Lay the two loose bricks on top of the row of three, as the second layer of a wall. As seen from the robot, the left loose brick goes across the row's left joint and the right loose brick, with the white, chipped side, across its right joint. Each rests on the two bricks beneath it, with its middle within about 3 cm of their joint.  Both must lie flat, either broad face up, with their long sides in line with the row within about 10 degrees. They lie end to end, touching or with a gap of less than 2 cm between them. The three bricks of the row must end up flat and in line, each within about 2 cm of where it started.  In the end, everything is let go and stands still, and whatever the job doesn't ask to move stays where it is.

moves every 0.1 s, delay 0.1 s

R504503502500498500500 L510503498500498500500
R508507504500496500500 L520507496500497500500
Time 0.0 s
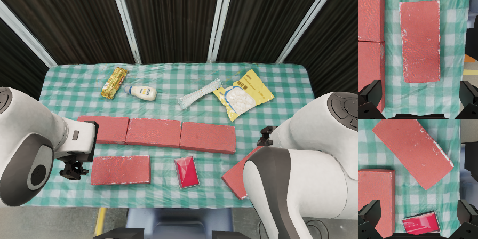C567 R556648277498600499494499400085e550563160 L430648282500600499498499400085e426563165

R516514509500493501500 L541514491501493499500
R524521513500490501500 L559521487501490498500
R531529517499487501493 L574528482501487498493
R535535519498485500493 L580532479502486498493
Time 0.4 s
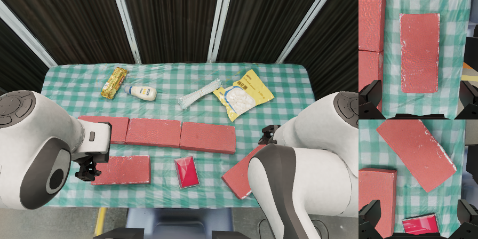C567 R559649279497600500500500400083e551562162 L441650281500600499504499400083e427563165

R537537520498484500493 L583533477502485498493
R537537521498483500500 L582533478502484498500
R537536521498483501500 L581534479502483498500
R538535522498483501500 L581534480501483498500
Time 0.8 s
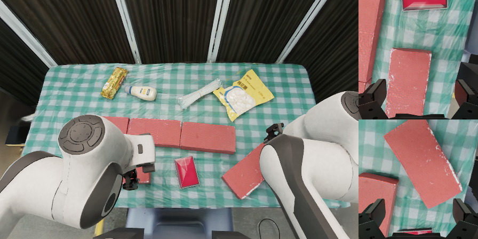C567 R568658283495600499515500401075e554558171 L466658275502600501517501401075e427563165

R538534523498483500494 L582535481500483497494
R539533524499483500494 L583535481500483497494
R538534524499483500494 L584534482499484497494
R538534524498483500500 L587533483498484497500
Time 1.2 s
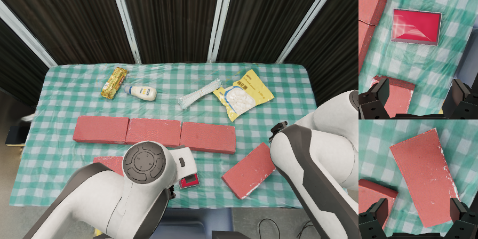C567 R578667288494600498530500405069e557556182 L489667268502600505531504405069e431560170

R537536524498483500495 L589533483498484496495
R536537525498483500500 L590534483497484495500
R534542526499484501495 L588539485497484496495
R532546526499484502500 L585543487497484496500
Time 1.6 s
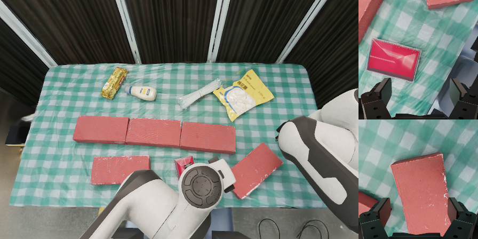C567 R588674292494600497543500410064e559555194 L511674262504600507543505410064e437558180

R528552523499486502495 L577549490496486496495
R525556521499488501500 L570551490494487495500
R517544516499492500500 L552541493492490494500
R512539513499494500500 L538538495491493494500
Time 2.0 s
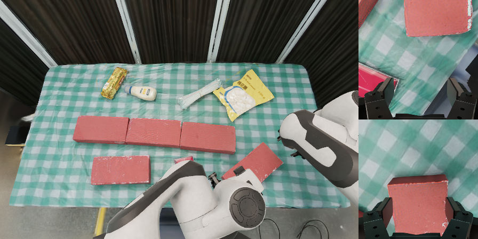C567 R597687297493600496556501417059e561556211 L533687258503599512555508417059e446557207

R508534511499496500500 L525536497493495495500
R505524509 L515527499496496497500
R504517507 L510518497497497499500
R502511506 L507509497
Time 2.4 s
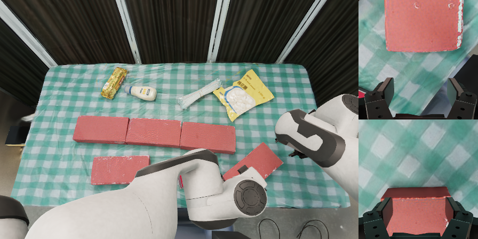C567 R599696298493600494558499419059e561559220 L539696257506600506558501419059e448561227

R501507506 L505503499
R501505506 L503501501
R500505505 L502502501
R500505504 L501502501
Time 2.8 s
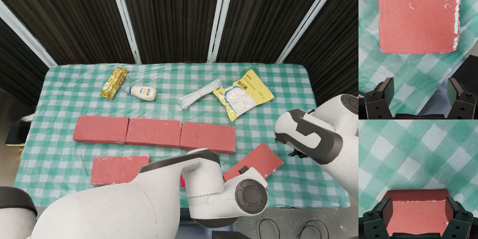C567 R599696299493600494559500419059e561559222 L541697257507600505559500419059e449563229

R501505502 L501502500
R501504501 L501502499
R502502500
hold
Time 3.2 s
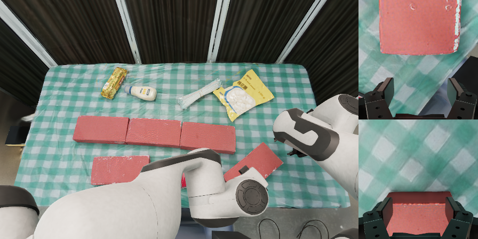C567 R599698300493600494559500420059e561560224 L541697257507600505560500420059e449563230

hold
R500498500
R499498500
R498498499
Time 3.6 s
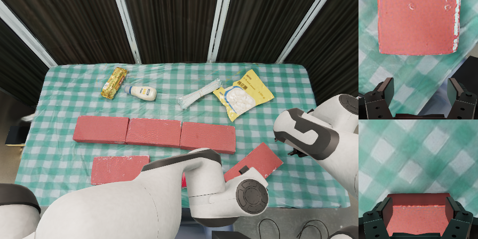C567 R600698300493600494559500420059e561560224 L541698257507600505560500420059e449563230

R498499499
R499499499
R499499499
R499499499
R499499499
R499499499
R499499499
R499499499
R499499499
R499499499
R499508498 L500509501
R498517498 L501518502
R497532498 L502533503
R497546499 L506544503
R498551500 L509547502497500497500
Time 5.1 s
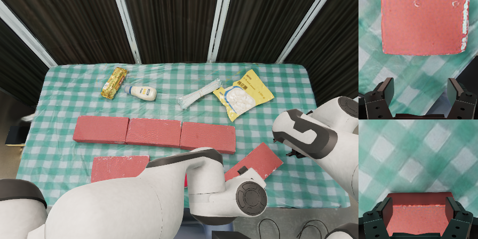C567 R599700300492600495558501419059e561560225 L540701258505600507559503419059e450564232

R499552500 L511547501497500497500
R496540497 L516535504497500497500
R493528494 L521523507498499497500
R488516491 L526511511498499496500
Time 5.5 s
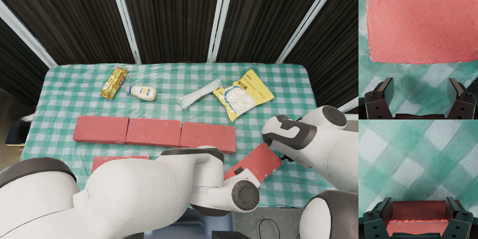C567 R596713298492600494559500419059e561564234 L540714259504600506559503419059e457571241

R484509488 L529504514499499496500
R487505491 L522501511499499497500
R489503492 L516501508
R488496491 L514492507
